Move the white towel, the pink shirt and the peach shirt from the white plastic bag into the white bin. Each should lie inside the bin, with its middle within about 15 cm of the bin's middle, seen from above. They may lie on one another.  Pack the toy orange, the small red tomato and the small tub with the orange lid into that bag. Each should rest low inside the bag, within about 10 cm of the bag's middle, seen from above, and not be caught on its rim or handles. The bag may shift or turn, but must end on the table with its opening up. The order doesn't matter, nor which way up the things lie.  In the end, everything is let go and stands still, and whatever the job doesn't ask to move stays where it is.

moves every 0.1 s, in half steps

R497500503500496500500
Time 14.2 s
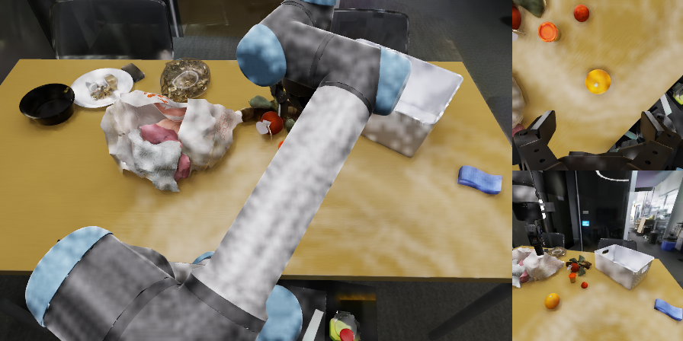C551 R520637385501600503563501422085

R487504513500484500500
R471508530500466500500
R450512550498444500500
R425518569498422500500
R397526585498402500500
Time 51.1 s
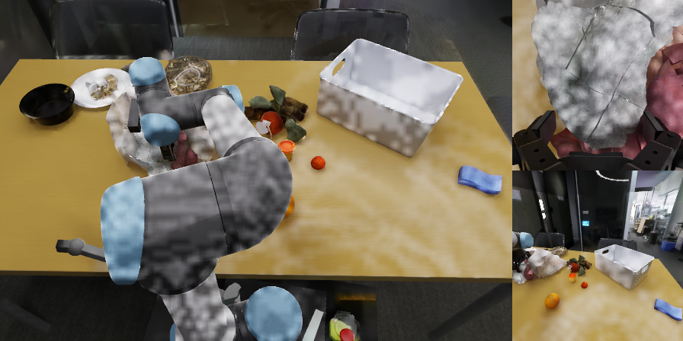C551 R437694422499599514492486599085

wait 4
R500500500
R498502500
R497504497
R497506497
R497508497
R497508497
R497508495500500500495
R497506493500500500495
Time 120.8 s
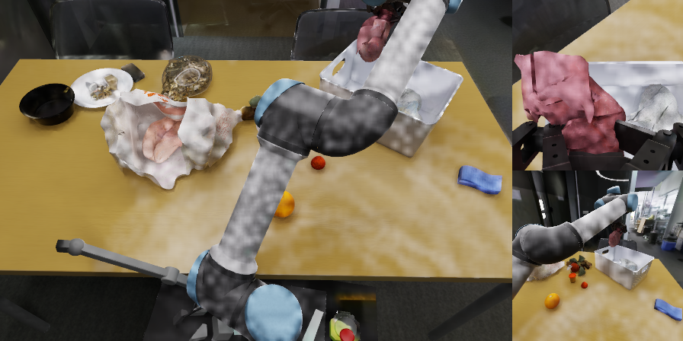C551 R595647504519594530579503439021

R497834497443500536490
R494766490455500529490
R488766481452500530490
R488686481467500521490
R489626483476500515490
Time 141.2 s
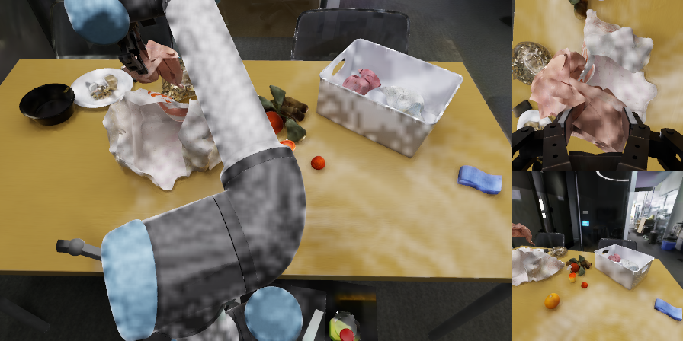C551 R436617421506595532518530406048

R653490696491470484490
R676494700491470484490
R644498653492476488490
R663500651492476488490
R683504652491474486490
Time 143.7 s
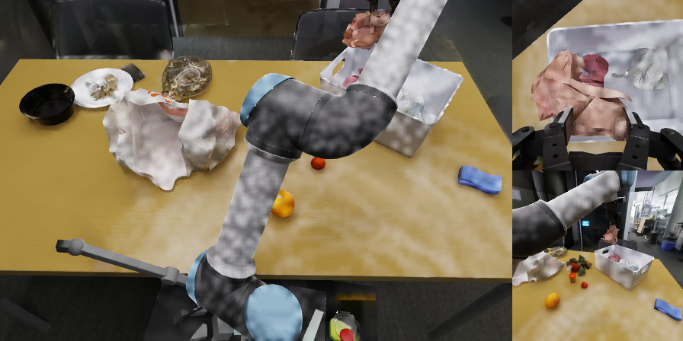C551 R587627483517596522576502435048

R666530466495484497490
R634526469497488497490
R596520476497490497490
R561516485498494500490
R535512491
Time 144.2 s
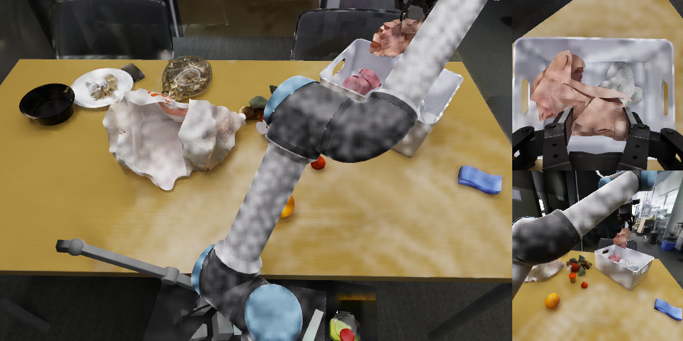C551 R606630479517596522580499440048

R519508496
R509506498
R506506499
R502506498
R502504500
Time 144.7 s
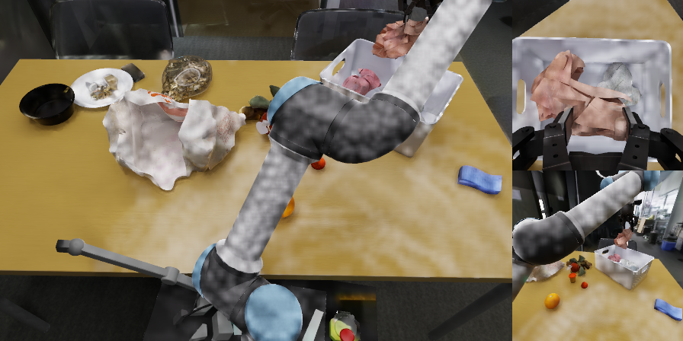C551 R608631478517596522580499440048

hold
hold
hold
hold
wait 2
R517556496493500505490
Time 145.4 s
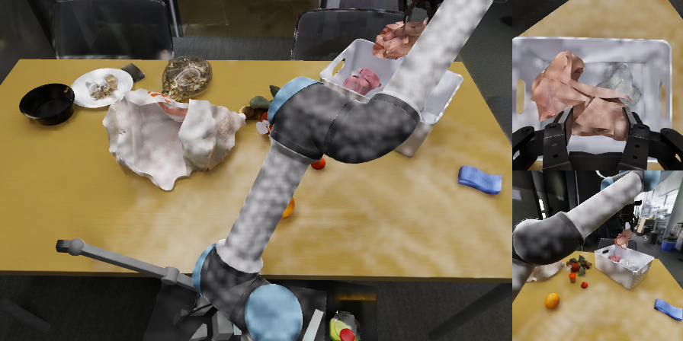C551 R608631479517596521580499440048

R552682479473500519490
R580804452458500532490
R572778455462500530490
R554714461470500522490
R540686458475500519490
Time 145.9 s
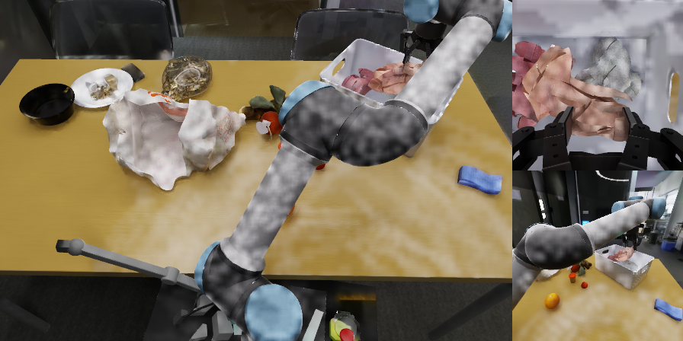C551 R616664474505600506580500440048

R525624471485500513490
R517588479490500510490
R511552488495500505490
R507528495
R504516499
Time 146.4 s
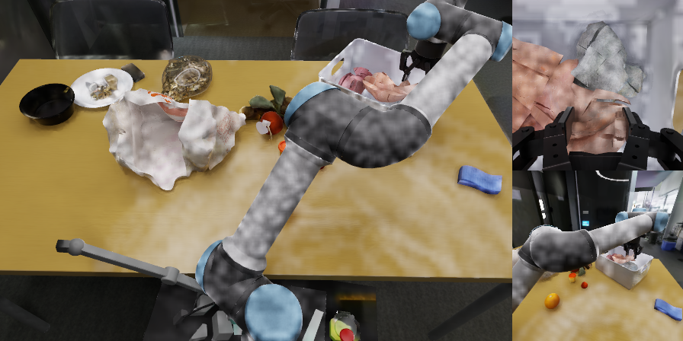C551 R618676471500600500580500440048

R504510499
R502506500
R502504500
hold
hold
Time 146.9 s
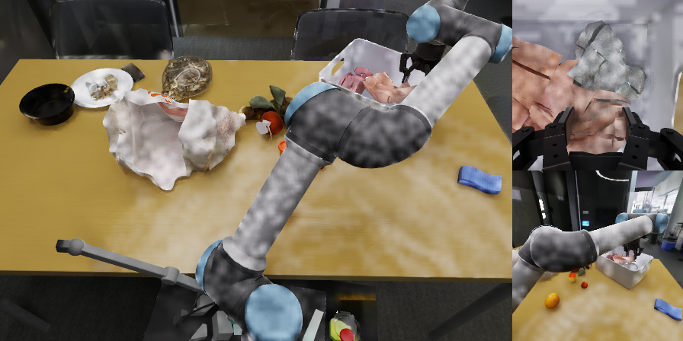C551 R619677471500600500580500440048

hold
R500498500500500500514
R500498500500500500511
R500498500500500500511
R500498500500500500511
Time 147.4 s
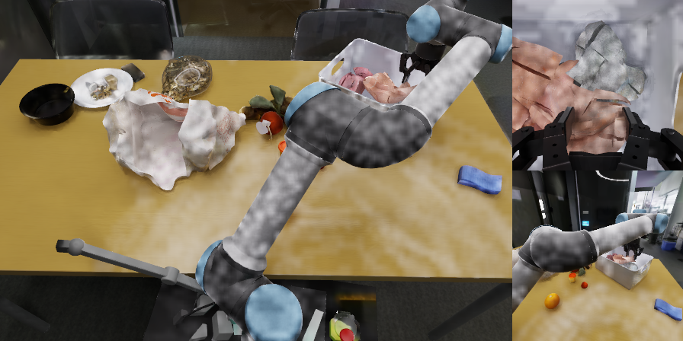C551 R619677471500600500580500440054

R500498500500500500510
hold
hold
hold
hold
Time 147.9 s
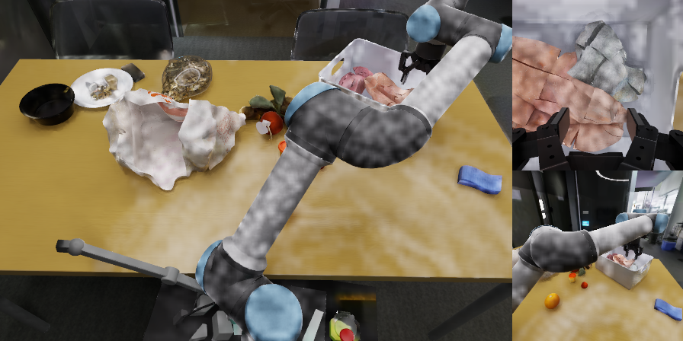C551 R619677471500600500580500440058

hold
hold
hold
hold
hold
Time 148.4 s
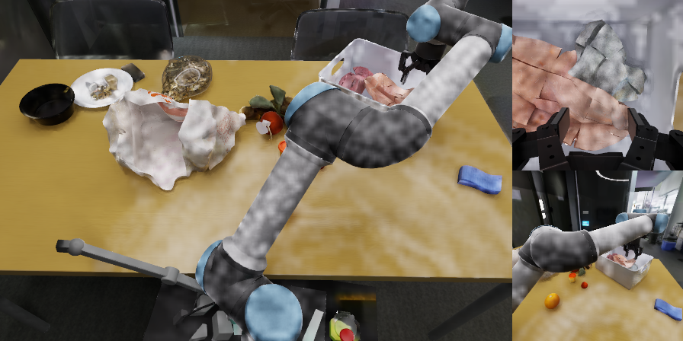C551 R619677471500600500580500440058

hold
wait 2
R502474502502500498500
R503416505505500495500
R502362502508500492500
R500348500510500490500
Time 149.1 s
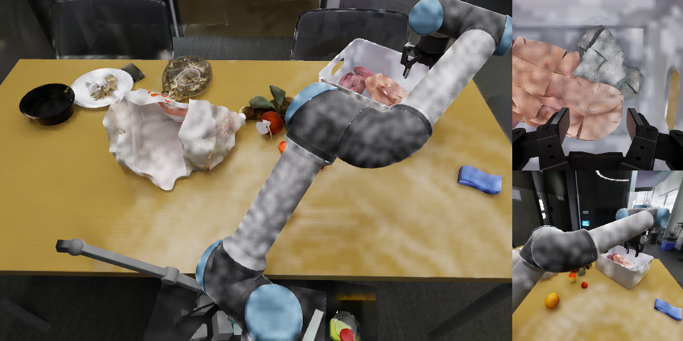C551 R619669471502600502580500440058

R498378500508500492500
R497420497505500495500
R498456498
R498478500
R498490500
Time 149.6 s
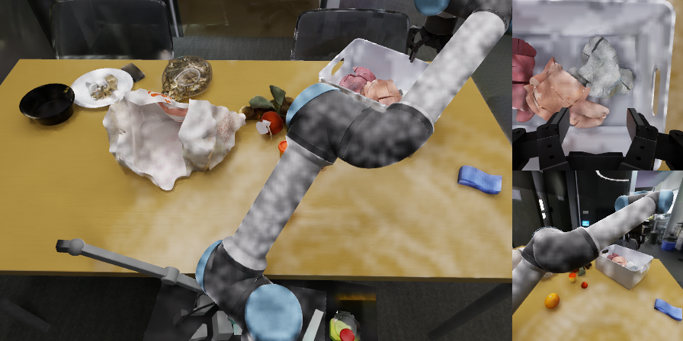C551 R619657471504600505580499440058

R500496500
hold
hold
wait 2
R496500501
R488496499500502498500
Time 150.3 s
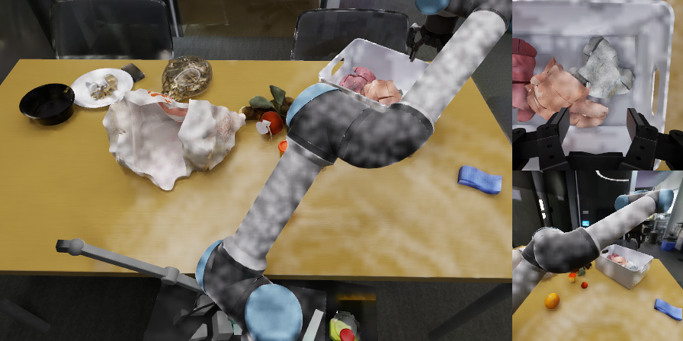C551 R619656471504600505580499440058

R473490500
R453480498501506496500
R431470497499508494500
R410464492500510492500
R390460486500512490500
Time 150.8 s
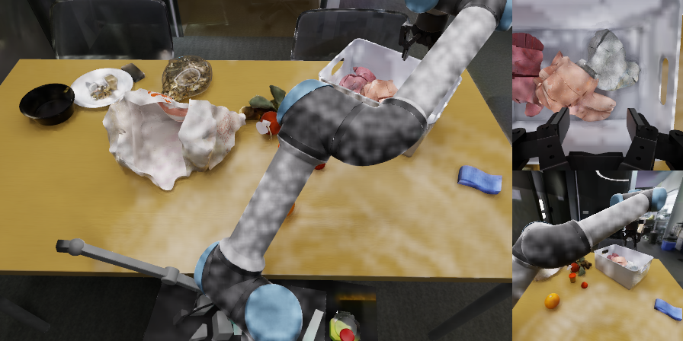C551 R611654470506600504578498438058

R370458477500514490500
R354458467503516488500
R336460455503518486500
R323466440505518487500
R310474424505520485500
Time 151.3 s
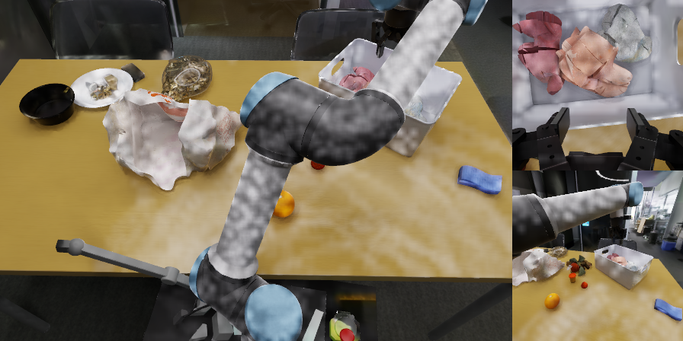C551 R589649465512599503573494432058

R304484407505522485500
R297498389508522483500
R295512372508524483500
R297526356510524484500
R302542343512524484500
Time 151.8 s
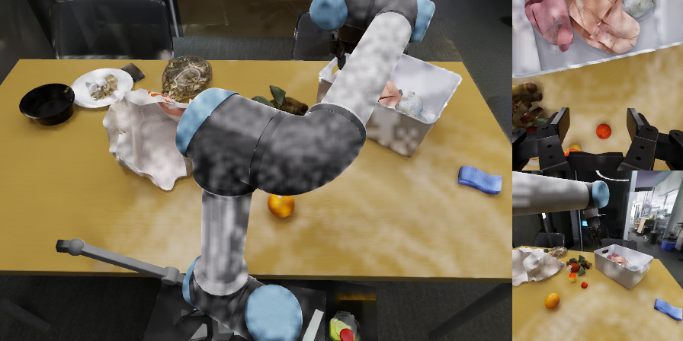C551 R559650449520598504563490423058

R309556330514524485500
R358548367511518488500
R366558359513516489500
R373570353513516489500
R371586338515518489500
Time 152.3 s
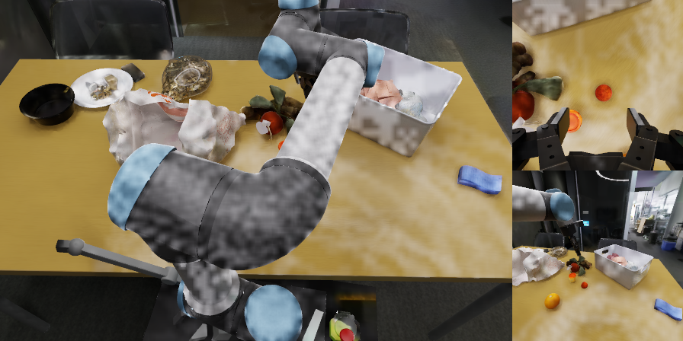C551 R535658427526596507555491417058

R373600326515520487500
R380610321517520487500
R392616326517520489500
R406616333517518489500
R420614345516516491500
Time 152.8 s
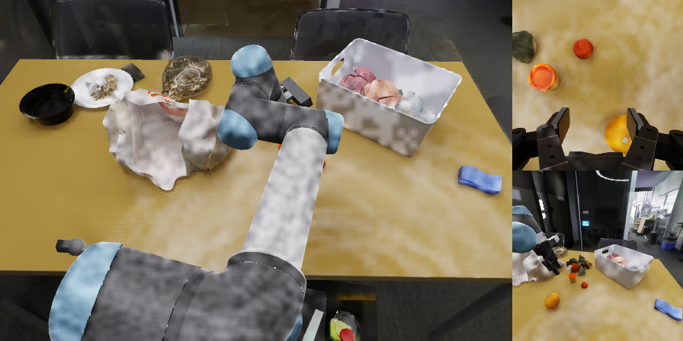C551 R519673403532594510547494412058

R433608360514514493500
R446600377514512493500
R458586396512510494500
R469570419511508496500
R478552442509506498500
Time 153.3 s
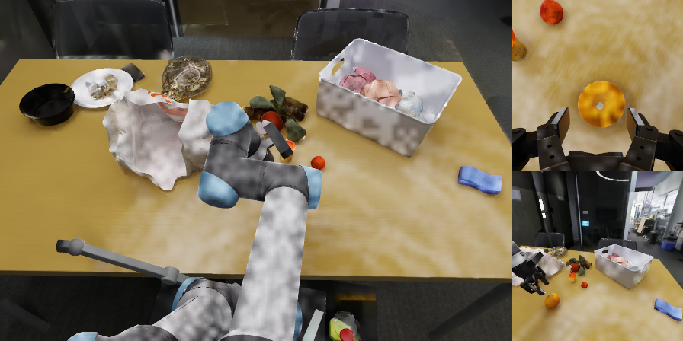C551 R510689383536592514540498408058

R486532464507504497500
R492518480
R496510489
R499504496
hold
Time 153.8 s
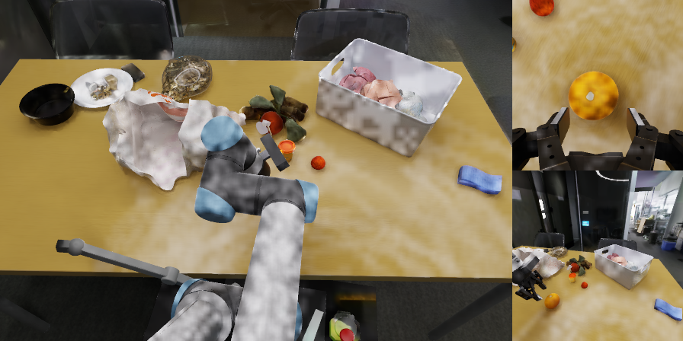C551 R509692380537592515539499408058

hold
hold
hold
hold
R500500500500500500527
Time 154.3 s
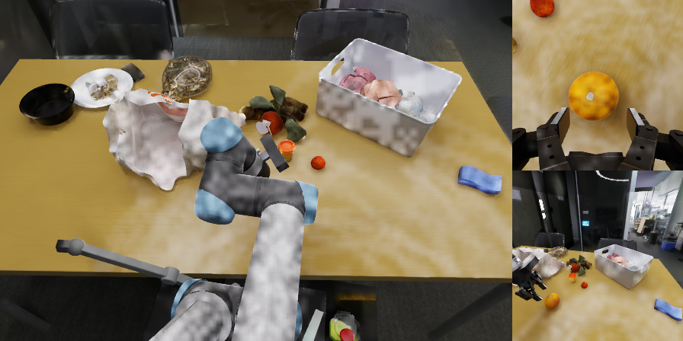C551 R509692379538591516539500408058

R500500500500500500527
R500500500500500500527
R500500500500500500527
R500500500500500500516
hold
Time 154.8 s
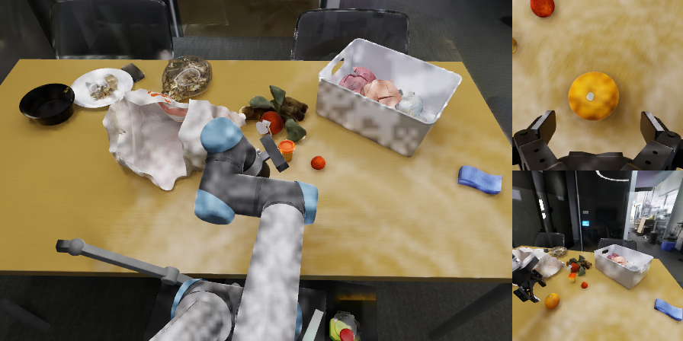C551 R509692379538591516539500408085

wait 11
R503512505
R515542516
R527578527
R540612532
R543624528
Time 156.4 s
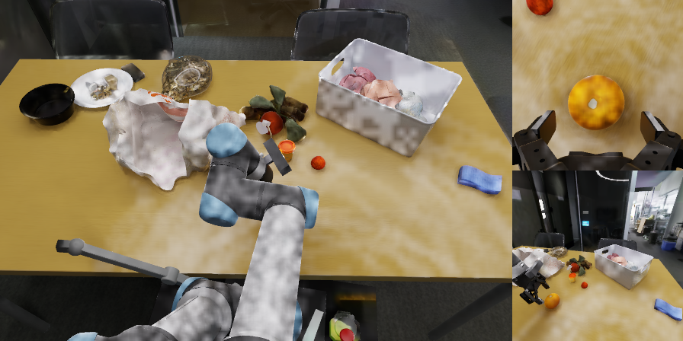C551 R511699382538591516539500408085

R538610521
R528580512
R517550506
R508528502
R504514501
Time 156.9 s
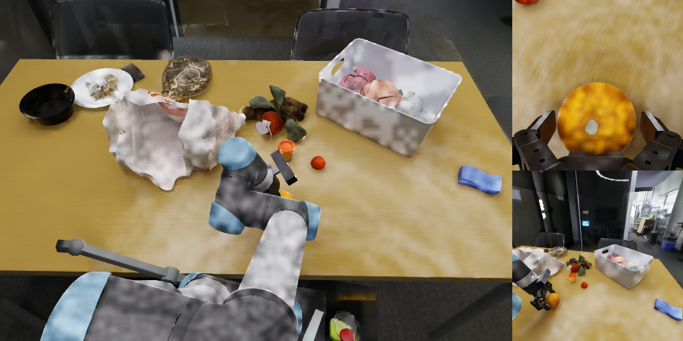C551 R515710384538591516539500408085

R502508500
hold
hold
hold
hold
hold
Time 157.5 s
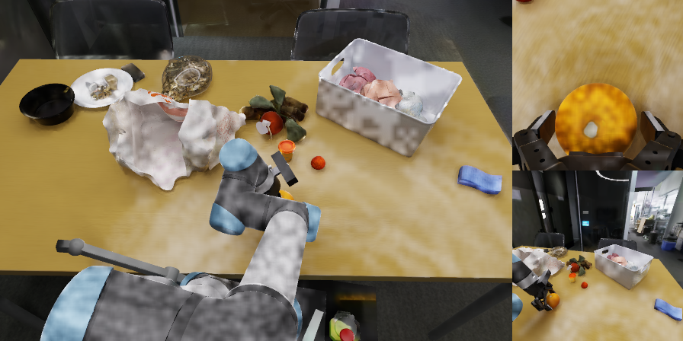C551 R516712384538591516539500408085

R500498500500500500460
R500498500500500500460
R500498500500500500460
hold
R500498500500500500460
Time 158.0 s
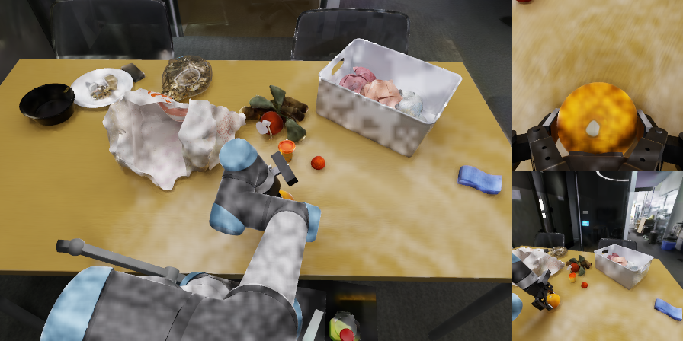C551 R515711384538591516539500408069

R500498500500500500460
R500498500500500500460
R500498500500500500460
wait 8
R487484513500498500490
R450442540502490500490
R401386566504480501490
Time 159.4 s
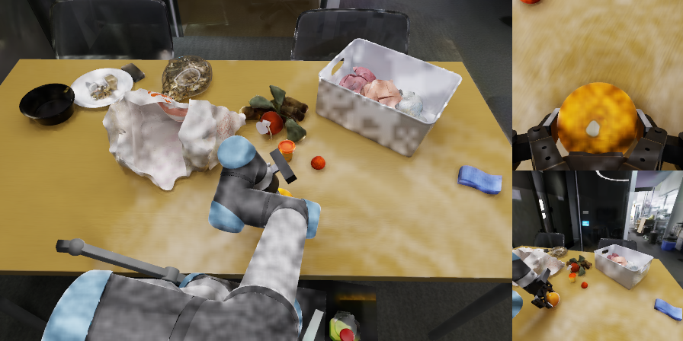C551 R515710385537591517539500408069

R351336579506472499490
R369358565504474499490
R355348551504474499490
R376372534504478501490
R409406521502484500490
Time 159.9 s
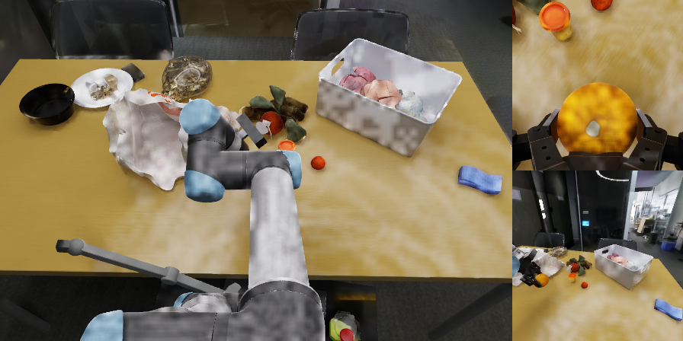C551 R494687396534591524552503415069

R441440509502490500490
R469468503
R485486501
R494494501
R496498499
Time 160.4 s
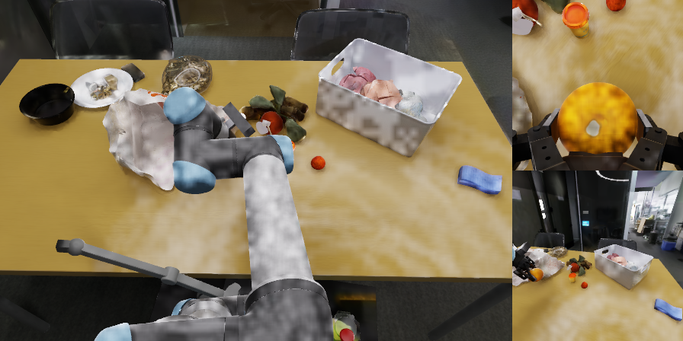C551 R488681396533591526555504416069

R498500500
hold
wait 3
R488492508500498500490
R452466524502490498490
R396432544504480499490
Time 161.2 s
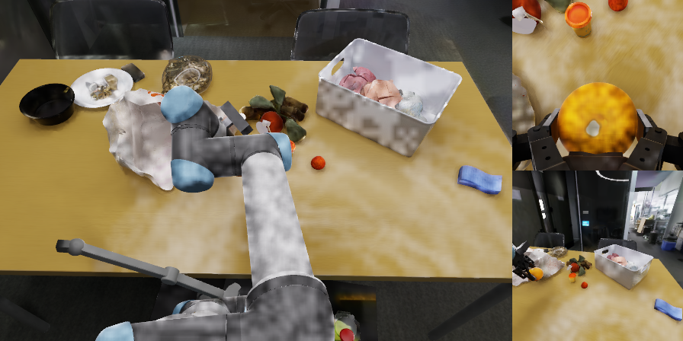C551 R486680397533590527556504417069

R331396560507470497490
R269368563509460498490
R303390548506468499490
R274384531508464500490
R264388512508464500490
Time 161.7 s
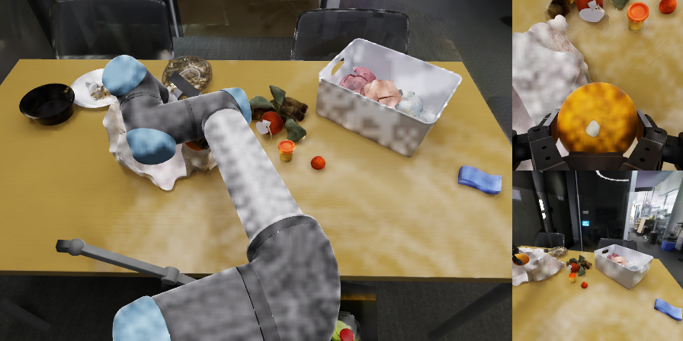C551 R458663406529589535569506428069

R313412503506472501490
R315418491506472501490
R353438487506478501490
R396456489504484501490
R434474491502490500490
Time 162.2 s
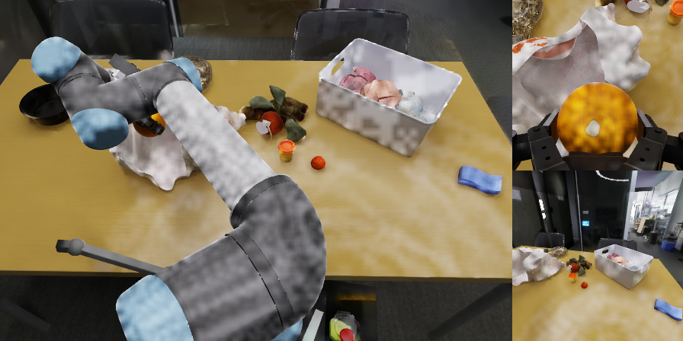C551 R432652405523588542578508438069

R464486494
R482494496
R492496498
hold
hold
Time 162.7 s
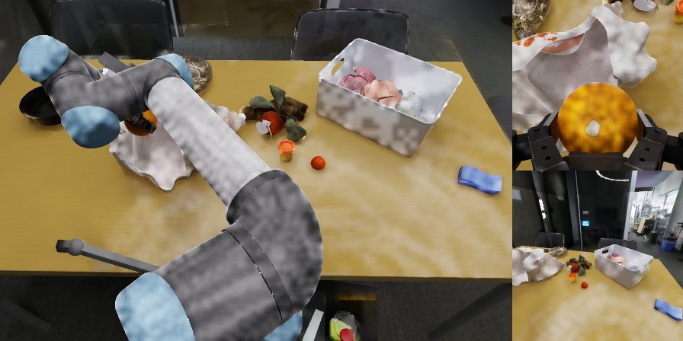C551 R429651405523588542579509439069

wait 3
R499512512
R494546544
R488594588
R488652635
R497704669
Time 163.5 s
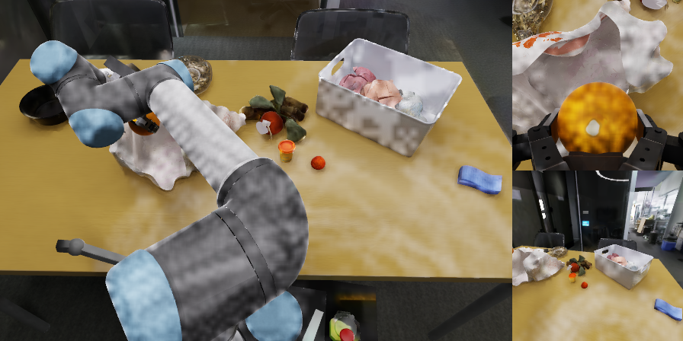C551 R427660414523588542579508439069

R501674640
R514700647
R530716642500498502490
R526674610
R538682605
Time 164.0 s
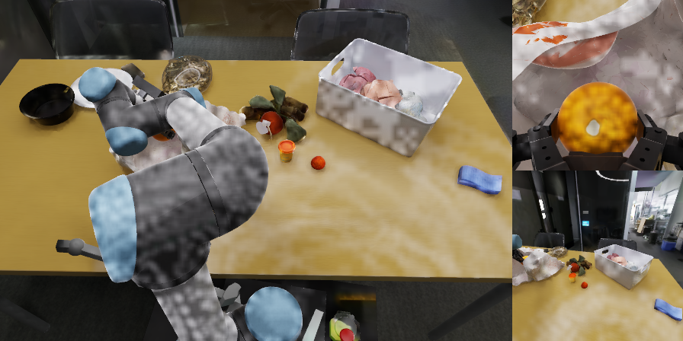C551 R429687434523588542579508440069

R540668587
R538642570
R528602547
R520564529
R511536515
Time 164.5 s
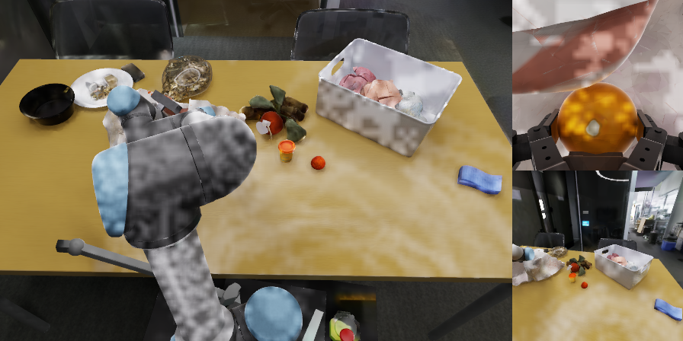C551 R434708445522588542579509440069

R507518506
R503510503
R502506500
R502504500
hold
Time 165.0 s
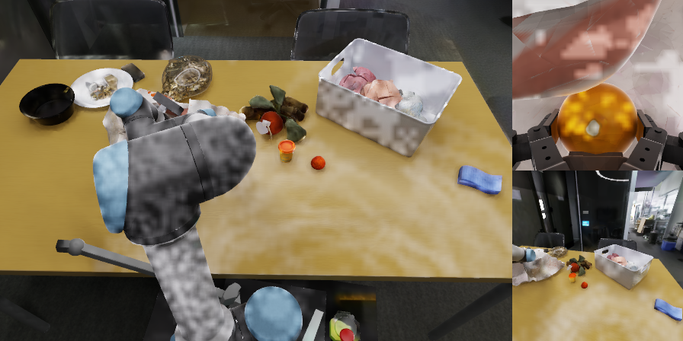C551 R434709446522588542580509440069

hold
hold
R500498500500500498516
R500498500500500498516
R500498500500500498516
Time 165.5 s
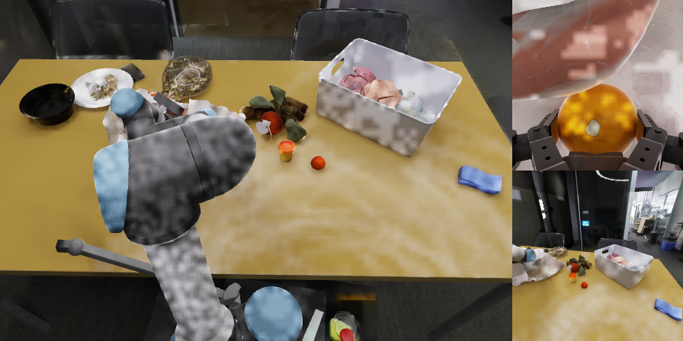C551 R435709446522588542580509440069

R498498500500500500516
R498498500500500500515
hold
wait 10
R494480490
R481430467
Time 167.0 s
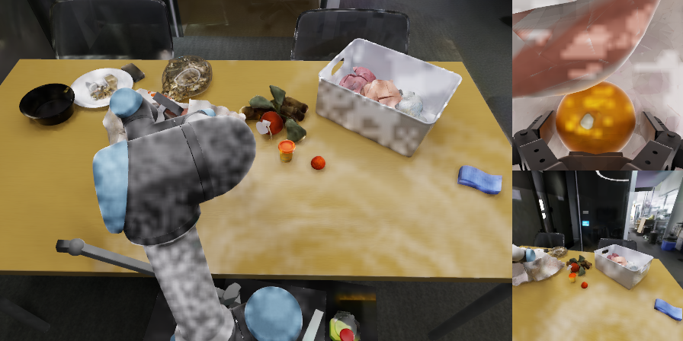C551 R434709446522588542580509440085

R464362432
R455294389
R463320401
R468298376
R478304368
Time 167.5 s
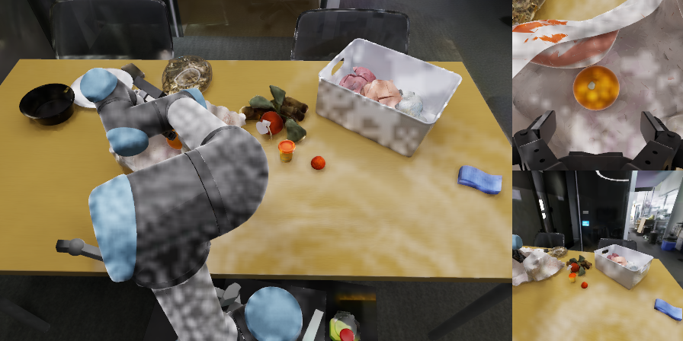C551 R428684432522588542580509440085

R486328380
R494374408
R499420442
R501456467
R502478484
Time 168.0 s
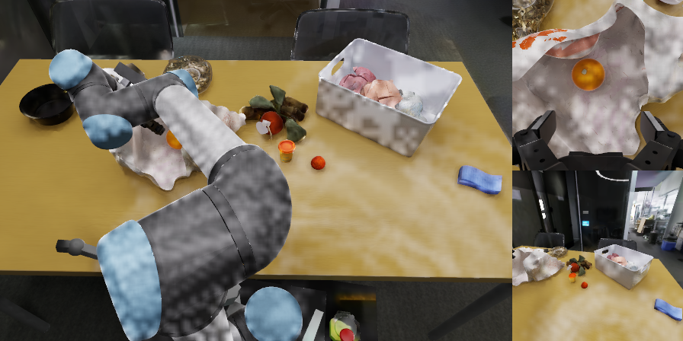C551 R427667420522588542580509440085

R501488494
R500494498
R500496500
hold
hold
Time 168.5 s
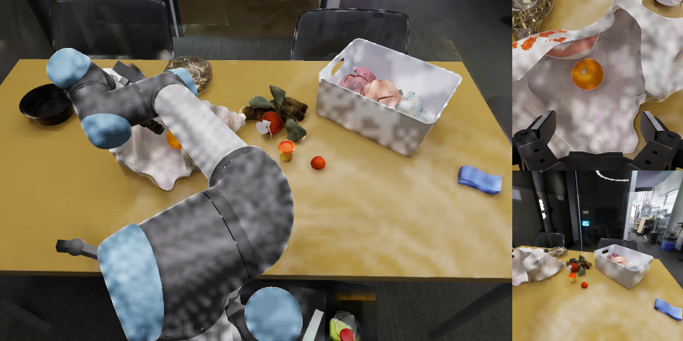C551 R427666419522588542580509440085

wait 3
R506500501500498500500
R525494508498494500500
R553486518494488499500
R586476526492482500500
R616466532490476500500
R642458534488470499500
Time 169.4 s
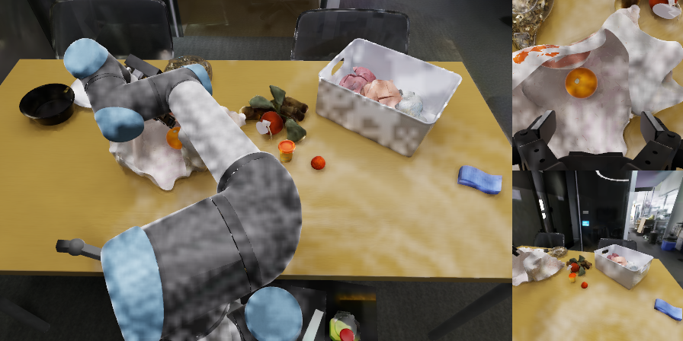C551 R436663422520589541583506445085

R659454532490464500500
R667450525492462500500
R666450517494460499500
R657452511498462500500
R640456505500464498500
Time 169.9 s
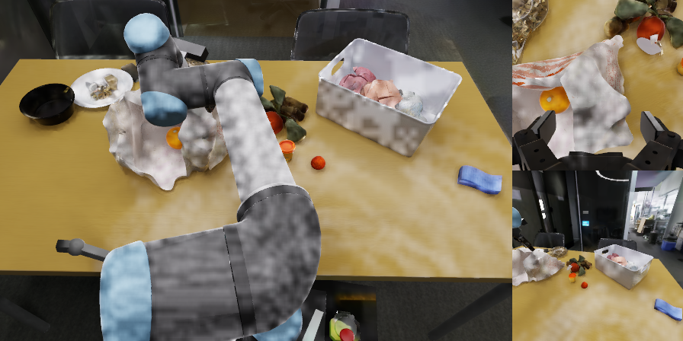C551 R460655425512591540592504462085

R616464502502470498500
R586474499502476498500
R556484498502484498500
R533492499502490498500
R516498500
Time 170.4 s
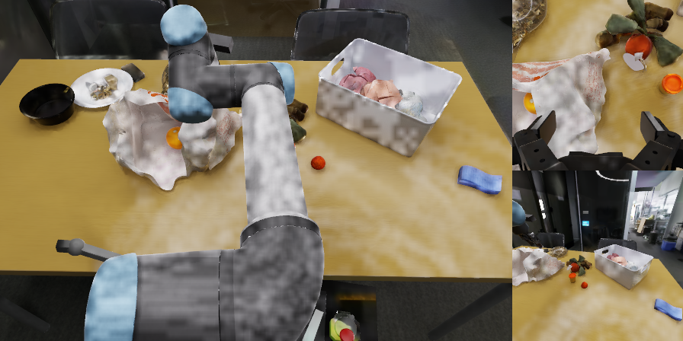C551 R473651425509590542596503473085

R508500500
hold
hold
hold
hold
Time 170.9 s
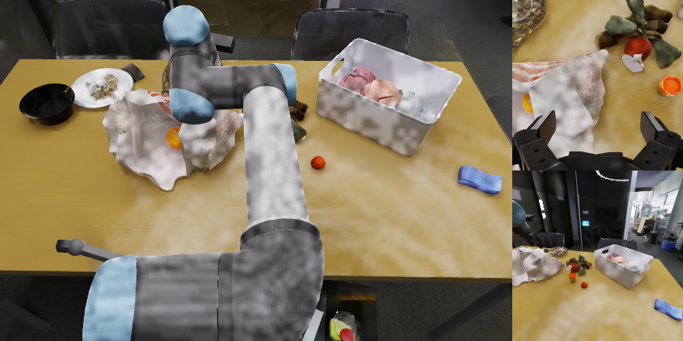C551 R474651425508590542596503474085

hold
R503506503
R517518506496496499500
R541538511494492499500
R566560517492486498500
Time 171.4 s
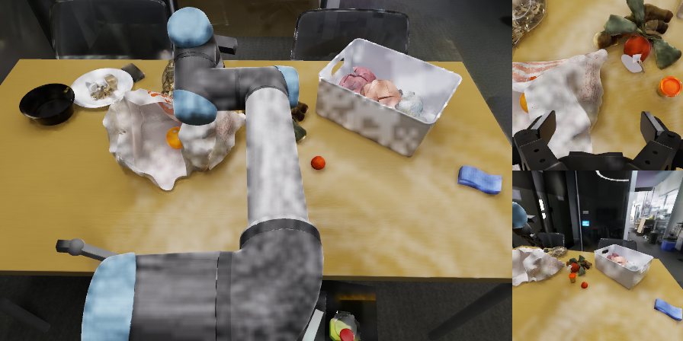C551 R476653426508590542597503475085

R592584519490480498500
R614604520488476497500
R634618516488470497500
R646628508490468498500
R652632499492466498500
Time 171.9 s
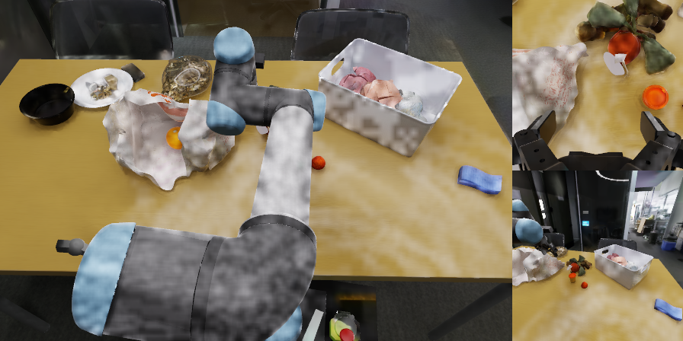C551 R493668428504592538599501488085

R652630491494466499500
R643624483496466499500
R632614476498468500500
R614600474500472500500
R592582476502478500500
